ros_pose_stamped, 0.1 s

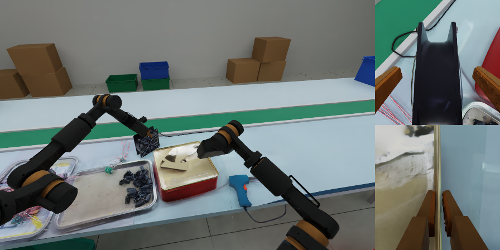R 639 -84 81, 48 19 -86, 30 -95 -4, 6. L 761 218 119, 44 -39 -81, -67 -74 0, 72. Base. Camera 55 0 628, 83 2 -55, 2 -100 0
right_pose: {position: {x: 0.6395, y: -0.0843, z: 0.0811}, orientation: {x: -0.953, y: -0.143, z: -0.260, w: 0.061}}
right_gripper: {position: 0.0061}
left_pose: {position: {x: 0.7611, y: 0.2184, z: 0.1186}, orientation: {x: 0.887, y: -0.340, z: 0.292, w: 0.110}}
left_gripper: {position: 0.0716}
base: {forward: 0.0000, left: 0.0000, turn_left: 0.000}

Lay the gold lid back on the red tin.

right_pose: {position: {x: 0.6374, y: -0.0804, z: 0.0801}, orientation: {x: -0.953, y: -0.146, z: -0.261, w: 0.050}}
right_gripper: {position: 0.0000}
left_pose: {position: {x: 0.7612, y: 0.2187, z: 0.1149}, orientation: {x: 0.887, y: -0.340, z: 0.292, w: 0.110}}
left_gripper: {position: 0.0720}
